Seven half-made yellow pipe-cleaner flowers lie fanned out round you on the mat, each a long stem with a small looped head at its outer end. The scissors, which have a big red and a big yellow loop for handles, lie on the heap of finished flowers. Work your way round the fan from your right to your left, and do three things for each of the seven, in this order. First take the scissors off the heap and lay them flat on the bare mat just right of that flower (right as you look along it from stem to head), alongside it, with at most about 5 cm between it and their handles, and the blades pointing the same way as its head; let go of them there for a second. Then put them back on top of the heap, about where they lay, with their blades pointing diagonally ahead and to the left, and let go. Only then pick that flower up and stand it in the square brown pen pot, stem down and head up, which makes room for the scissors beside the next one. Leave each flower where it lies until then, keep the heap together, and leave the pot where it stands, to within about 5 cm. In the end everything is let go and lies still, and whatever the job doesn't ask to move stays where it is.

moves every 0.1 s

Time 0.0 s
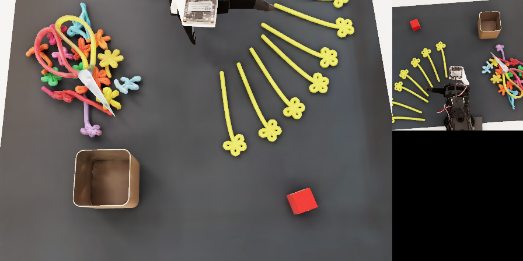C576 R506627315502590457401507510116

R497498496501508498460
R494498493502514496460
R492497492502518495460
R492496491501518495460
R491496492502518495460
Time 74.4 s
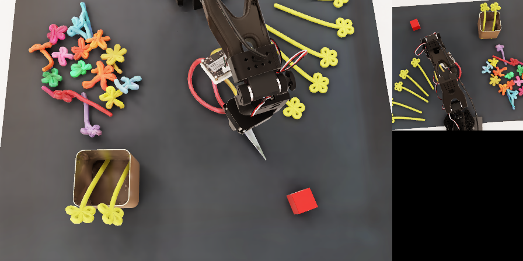C576 R521635284499600502585500552016

R504504498
R504504498498499500490
R503505499
R504504497
R504503499
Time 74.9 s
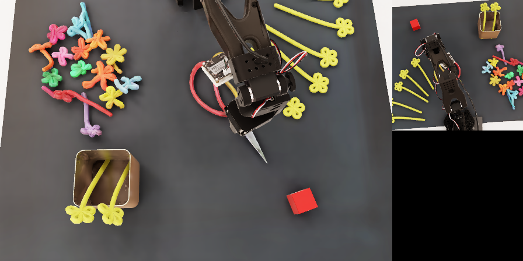C576 R521636283500600500585501552016

R503502500
R503503500
R503503501
R503502501
R502502501
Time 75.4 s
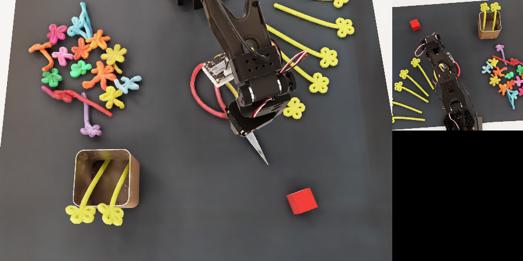C576 R522636282500600498585501552016

R501502502
R501502501
hold
hold
hold
R500501501501500500514
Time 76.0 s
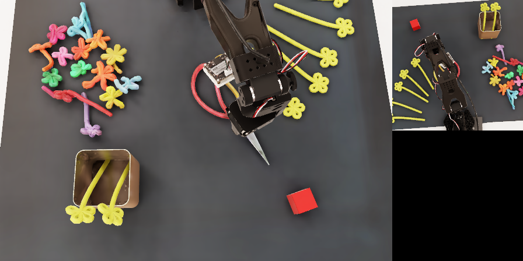C576 R522636282500600498585501553016

R500500501501500500510
R501495501500500500507
R499488499
R499483498
R500478496497501499500
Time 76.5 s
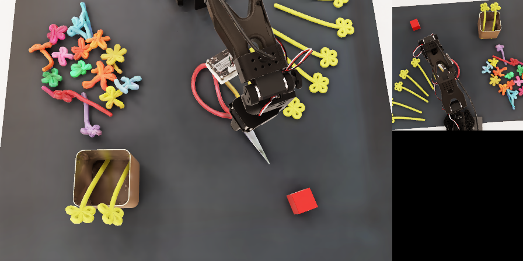C576 R523635285498600504584500554024

R501482494496501499500
R500488495496501499500
R500492495496501499500
R500492496497501499500
R499492496497501499500
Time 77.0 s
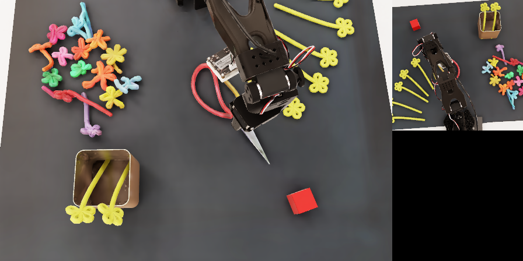C576 R523633284498600503585500553024

R500492495496500499500
R499494497
R499497499
R499498499
hold
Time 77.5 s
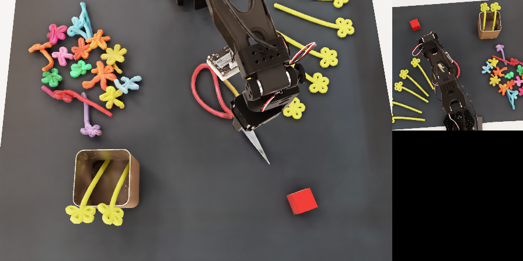C576 R523632284499600500585500553024

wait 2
R499505500500501500500
R499509500501502500500
R499510500
R499509500
R498508500
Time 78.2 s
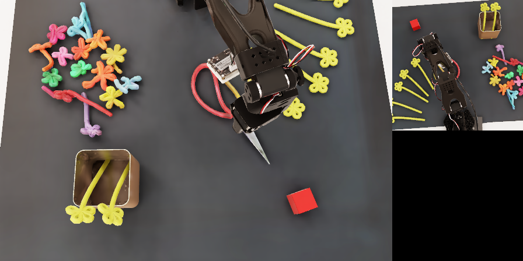C576 R523634283500600499585501553024

R498509500
R498510501
R498509500
R498506500501502500476
R499503500501502500476
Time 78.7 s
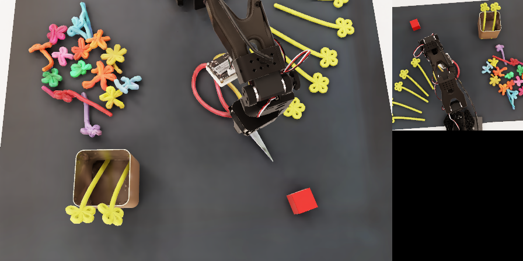C576 R523636283500600499585501552016

R500503500501501500485
R499504501501501500485
R499504502502500501485
R499504502
R499504502
R499502501
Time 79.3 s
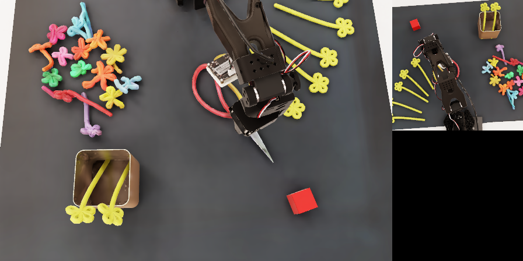C576 R523636283500600499585501552016

hold
hold
hold
hold
R500492500
R500483500499499500490
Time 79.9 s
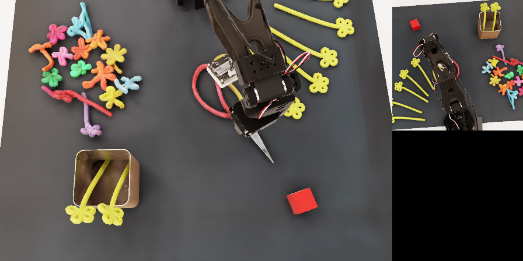C576 R523636283499600501585500552016

R498474499
R495466497497498499490
R485470497496498499490
R476477499495497499490
R471483503496498499490
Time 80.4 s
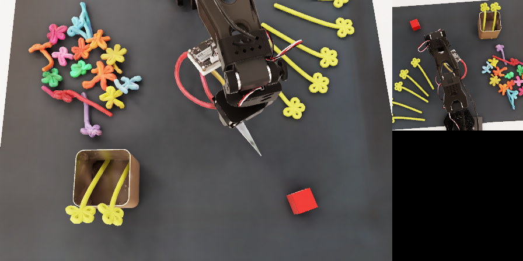C576 R515627284499600501584500553016

R471487505497498500490
R471488503496499500490
R471489502496499500490
R470490503496498500490
R470491503495498500490
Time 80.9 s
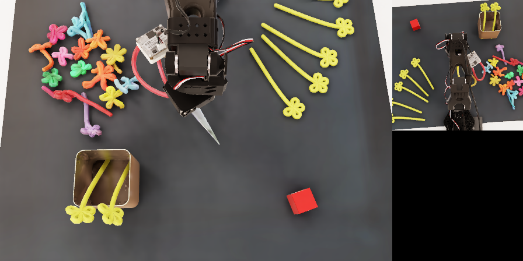C576 R499624287499600502583499556016

R469492503495498501490
R470492504495498501490
R470492506496499501490
R470492507496498501490
R470492507496498502490
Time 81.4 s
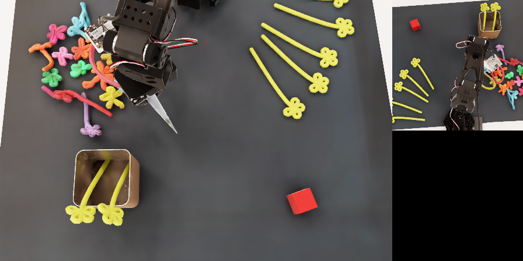C576 R484624291499600501581500559016

R470492508496499502490
R470492509496499502490
R470492510497498502490
R470492509497498502490
R470492508498499502490
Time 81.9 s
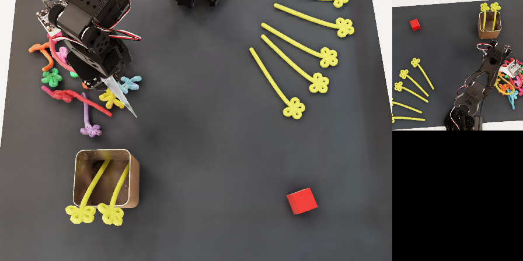C576 R468624297500600501580500561016

R473497508
R477500508498499501490
R484499505
R492501501498499502490
R497504499499499501490
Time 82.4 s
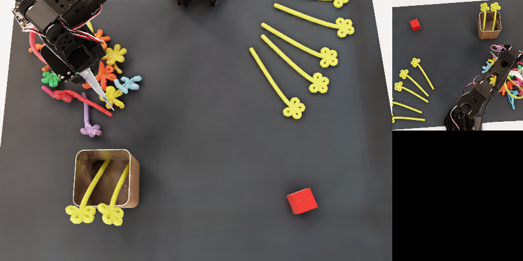C576 R461627299501600502579498561016

R498504499
R497503499
R497501498498499502490
R497501498
R497501498498499502490
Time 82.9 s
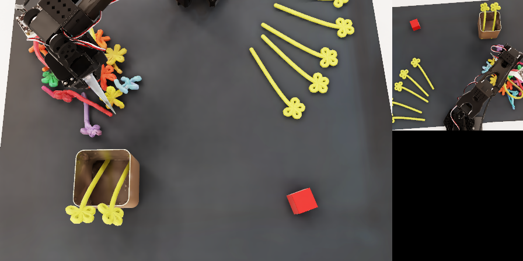C576 R460631299502600503579496561016

R497501498498500502490
R497498498497499503490
R498496498497499503490
R498495498
R498495498
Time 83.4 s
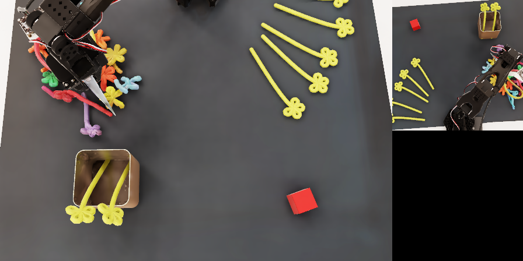C576 R460632299501600502579498561016

R498495498
R498495498
R499496499
R499496499
R499497498
R499499499
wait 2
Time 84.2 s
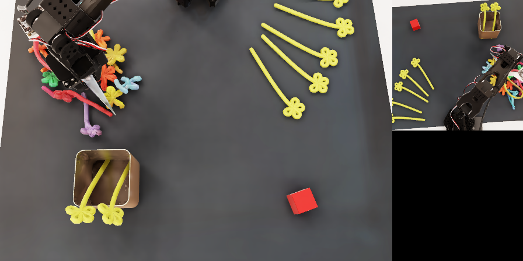C576 R460631299501600501579499561016

R499499500500500500514
R500499500500500500509
R501491499500500500507
R501483499
R508480496500493501493
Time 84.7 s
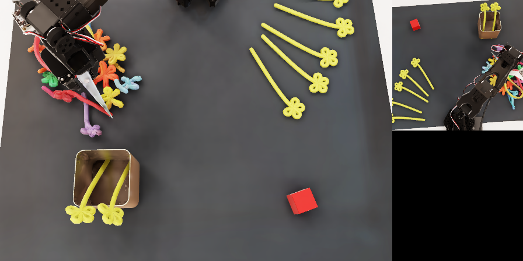C576 R460627299499600500578501562023

R515482494499487501493
R521491495500482501495
R523500496501481500500
R522503496501481500500
R522503496500480501500
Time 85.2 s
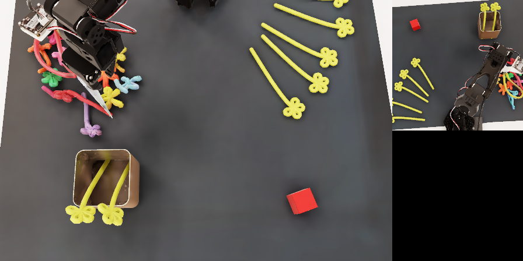C576 R469622296497600497555504583018

R521503498500481501500
R521503498500481501500
R520502497500481501500
R520502496500480501500
R519502497500480501500
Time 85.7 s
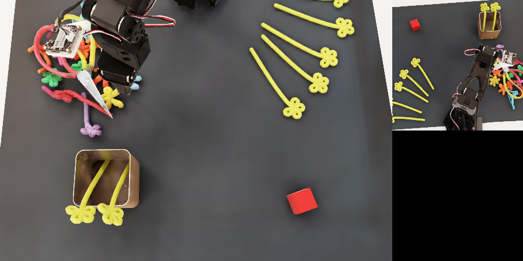C576 R478623295496600494526507596018

R518502498500481501500
R518502497499481501500
R518502497500481501500
R518502497500480501500
R518502497499480501500
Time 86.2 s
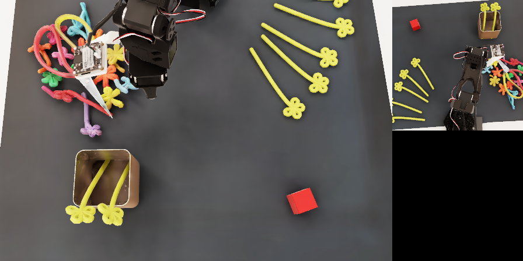C576 R488624294495599490487509599018

R518502498500481501500
R518502498500481501500
R517501498499481501500
R517501499500481501500
R517502499500481501500
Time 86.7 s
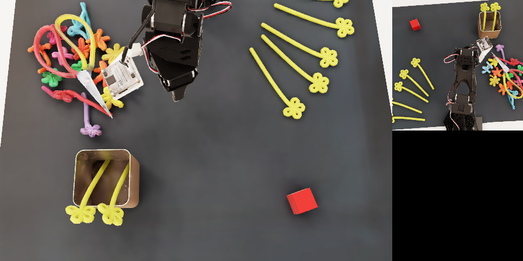C576 R495624293496599488458510590018

R517502499499480502500
R517501500499480502500
R517502501500481501500
R517502501499481502500
R517502501499480502500
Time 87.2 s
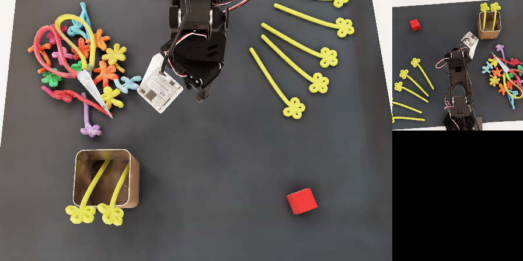C576 R504624293499599484426510567018

R517502502499481502500
R517502503499481502500
R516502504500481502500
R516502504499481502500
R516503505499481502500
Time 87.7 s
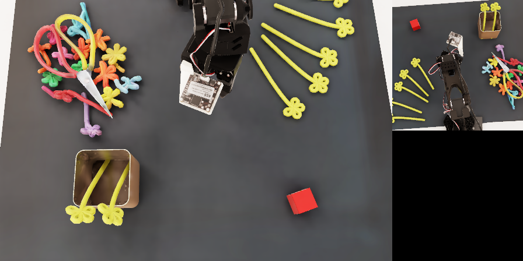C576 R512625294502598481408509537018

R516503506499480502500
R516503506499480502500
R515503506499481502500
R514503507499481502500
R514503508499481502500
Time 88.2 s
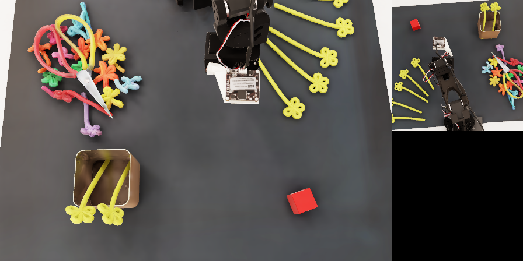C576 R519626297505598479400506506018

R514504509499481502500
R514504509499481502500
R508503506500489501500
R507503506499490501500
R508503507499488501500
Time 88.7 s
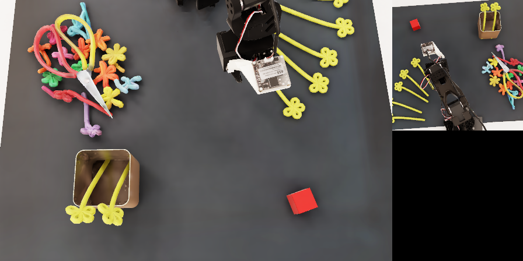C576 R524627300508597477402504479018

R508503507500488501500
R505502504500493501500
R505502504500493501500
R506503505499491501500
R506503506499490501500
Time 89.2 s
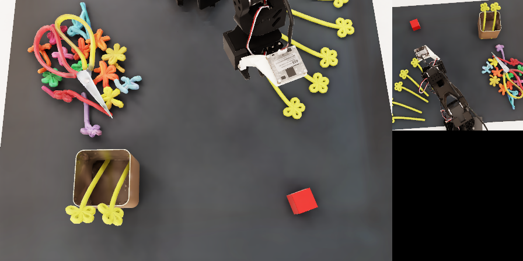C576 R527628302511597477408501462018

R506503506500491501500
R504502504500494501500
R502501503501497501500
R501501502
R501501501
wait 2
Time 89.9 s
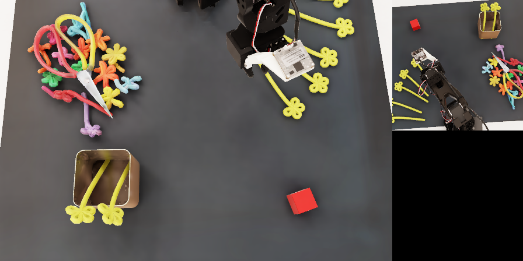C576 R528628303512597477410500456018

hold
hold
hold
R506503497504498502500
R512506493508496505500
R518509490512494507500
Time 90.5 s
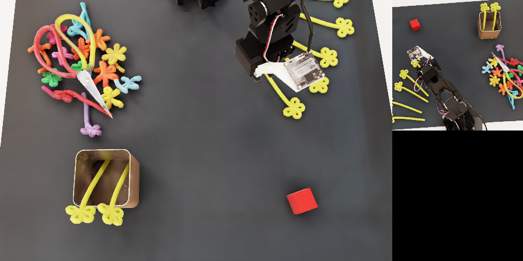C576 R532630302507599486412500452018

R521511489514494509500
R517513491510495507500
R512515494506497504500
R505515498504499502500
R501514500
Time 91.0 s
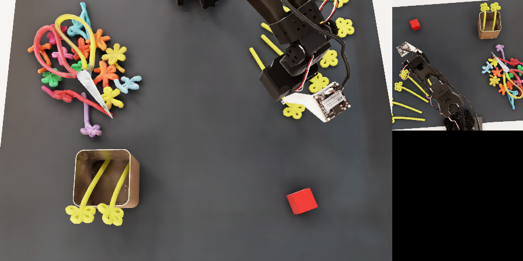C576 R539636299500600499416499446018

R499508500501500500488
R498506501501500501488
R498504501502501501493
R498504501
R498504501
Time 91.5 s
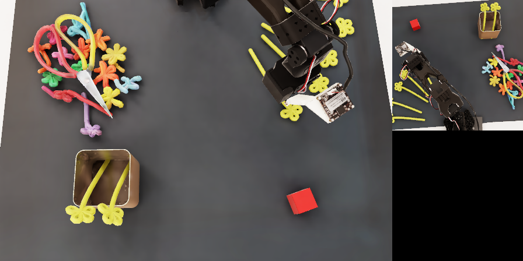C576 R540637298501600497416499445003

R497503501
R498503501
R498496501
R498489501
R497480497497501498500
R498472493492503494500
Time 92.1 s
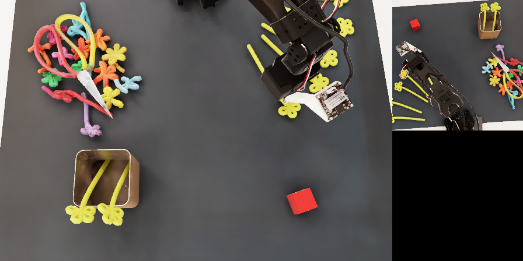C576 R539633298501600497416499446003

R498471491489504493500
R496476492490504493500
R497485494493503496500
R499492497496501498500
R500495499
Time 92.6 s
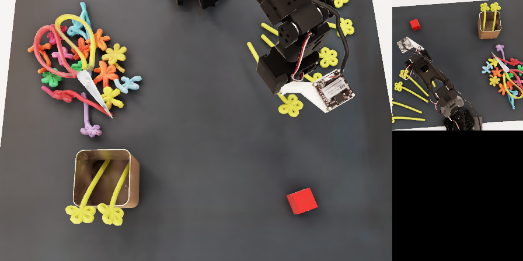C576 R537627297506599489414500450003

R500495498
R501494497
R501494497497500498500
R501496498
R501498499
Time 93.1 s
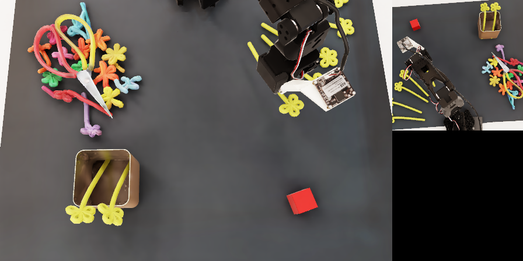C576 R537626296507599488414500450003

hold
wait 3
R498496494498502499500
R495492488495504497500
R491487482491506495500
R490484477488507494500
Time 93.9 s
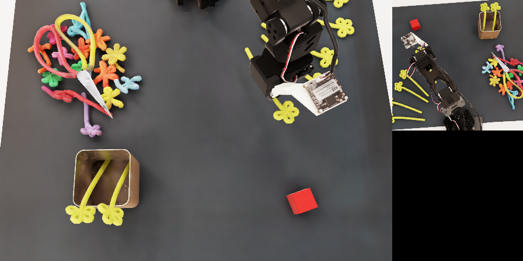C576 R534623291510597480410500456003

R487482475487508494500
R485482476487508495500
R484482476486508495500
R483483476486508496500
R481483477486508497500
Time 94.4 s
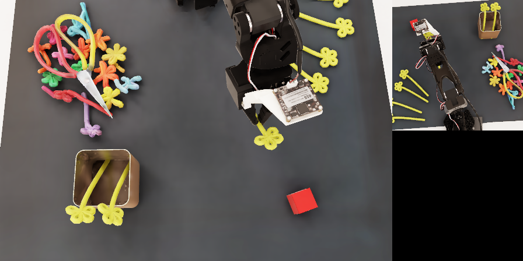C576 R527614279514588455405500470003

R479482478486508498500
R479482479487508498500
R479483480487508499500
R477483481486507500500
R476484483487508500500
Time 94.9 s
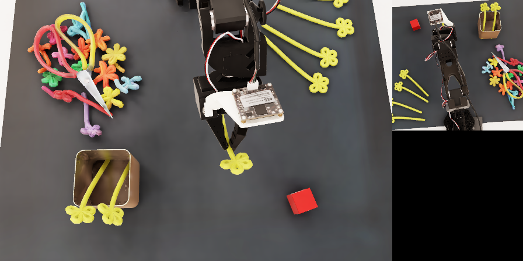C576 R515606268509575434401497484003

R475483484487508500500
R474483484487508501500
R473484485488508502500
R473485486488508502500
R473487488489508503500
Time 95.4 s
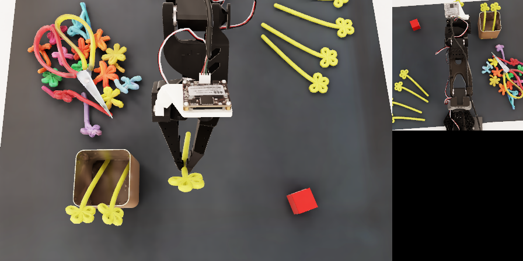C576 R502596260497556417400494500003

R472487489489508503500
R470488490490508503500
R470489491491508503500
R469490493492508503500
R469492494493509503500
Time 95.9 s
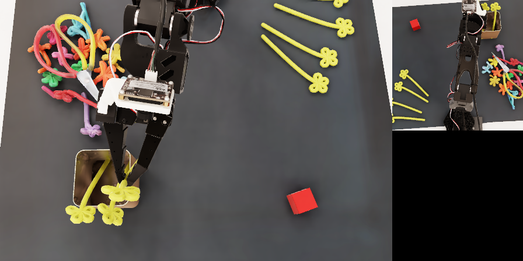C576 R486590255481540410402490516003

R468498495495509502500
R468502497496509502500
R475515500499507502500
R484525501501504501500
R493534502504502500500
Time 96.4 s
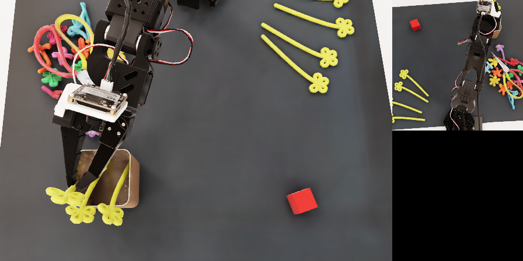C576 R474593253469533411405488529003

R498535502505500500500
R500524502504500500500
R500519502
R500519501502500500500
R500520502504500499500
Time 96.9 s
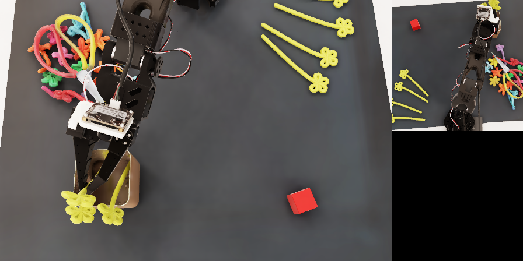C576 R474603254469536412405487528003

R500517502503500499500
R500511501
R500510501
R500510501
R500511501503500500500
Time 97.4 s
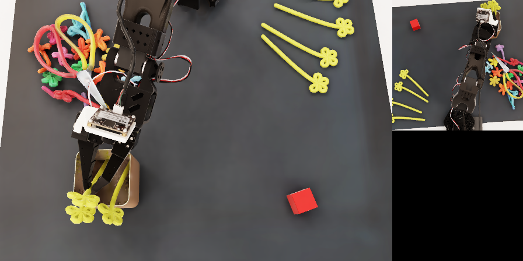C576 R474608254469537412405487528003

R500510501
R499510501
R500509501
R500506501
R500503501
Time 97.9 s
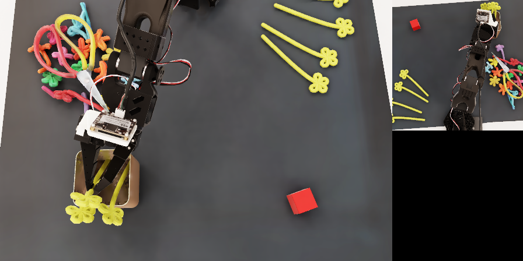C576 R473611254470538413405487528003

R500503501
R500502500
R500502500
R500503501
hold
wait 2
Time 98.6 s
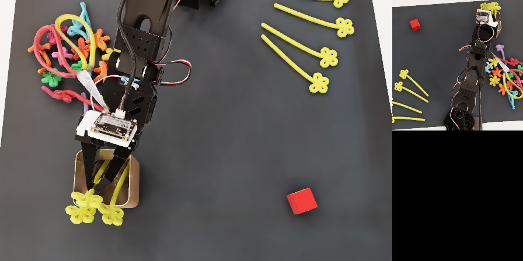C576 R473612254470539413405487527003

hold
R500500500500500500511
R500501500501500500511
R503497508504500499508
R507495516508500497500
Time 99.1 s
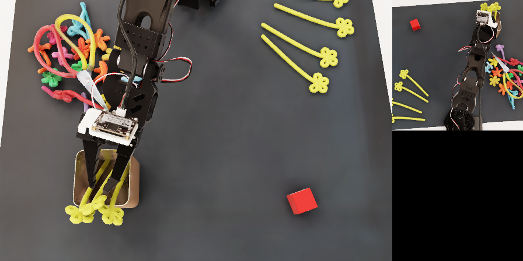C576 R474612256470543415405487527013

R509492524510502494500
R509493528512504491500
R506495526510507488512
R502497522507510486512
R499501518506512485508
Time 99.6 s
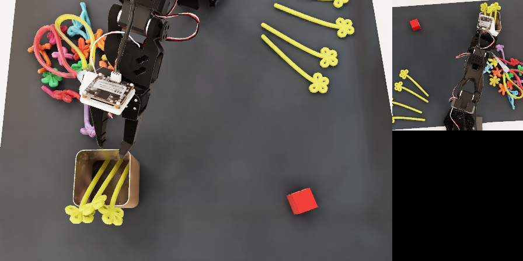C576 R476610269472562427406498535023

R498502515505513486500
R498502513503513486500
R497501511502514487500
R497502510502514487500
R496503509502515487500
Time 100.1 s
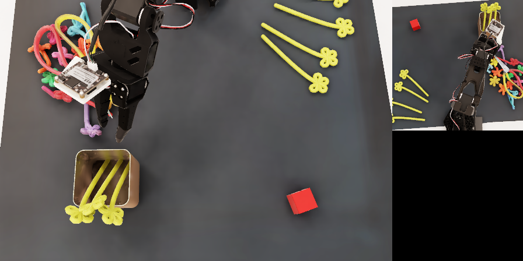C576 R475612275473575439420517557024

R496503509501515488500
R496503509501516488500
R496503508501516488500
R496503508501515489500
R496503508502516489500
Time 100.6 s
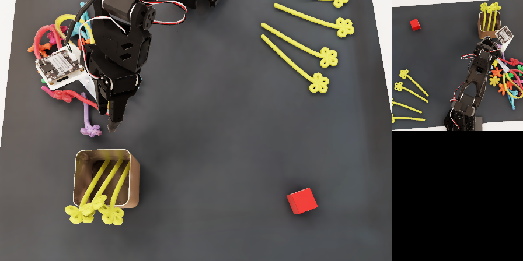C576 R473614279473581447441529575024

R496503508502516489500
R496504508502516489500
R496504508502517489500
R496504508502517490500
R497504508502517490500
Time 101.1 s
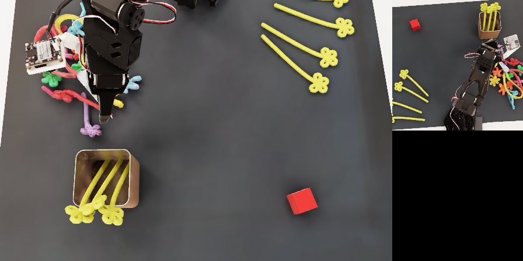C576 R470616284476588459475536590024

R497505509502517490500
R496504508502517491500
R497504509502517491500
R497504508502518491500
R497504508503518491500
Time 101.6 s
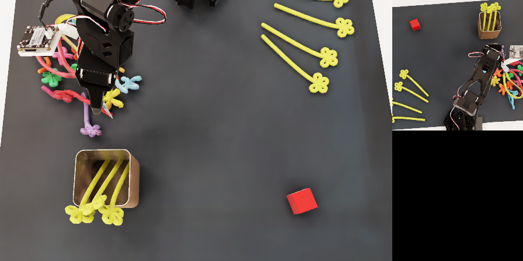C576 R468619288479593469510534594024

R497504508503517491500
R498504508502517492500
R498504508502518492500
R498504508503518492500
R497504508503518493500
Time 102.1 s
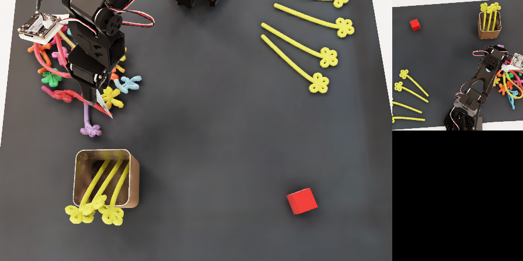C576 R467621291484596478540527587024

R498502505502511496500
R499502505502509496500
R500502506502513495500
R499503506502512495500
R499502505503512495500
